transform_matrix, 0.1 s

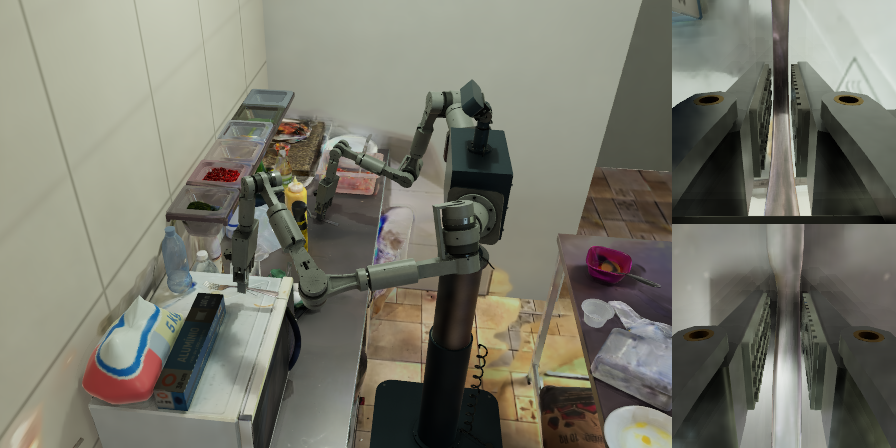R 503 -505 18, 21 -10 -97, -40 -92 0, 15. L 570 368 357, 13 -1 -99, -5 -100 0, 9. Camera 146 1552 1404, 12 -82 -56, -99 -14 0
right matrix: 0.892 -0.401 0.208 0.503 -0.390 -0.916 -0.096 -0.505 0.229 0.005 -0.973 0.018; gripper: 0.015
left matrix: 0.990 -0.052 0.130 0.570 -0.052 -0.999 -0.007 0.368 0.130 0.000 -0.992 0.357; gripper: 0.009

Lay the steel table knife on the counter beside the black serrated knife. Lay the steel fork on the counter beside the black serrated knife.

right matrix: 0.893 -0.401 0.204 0.500 -0.390 -0.916 -0.095 -0.504 0.225 0.006 -0.974 0.025; gripper: 0.000
left gripper: 0.000
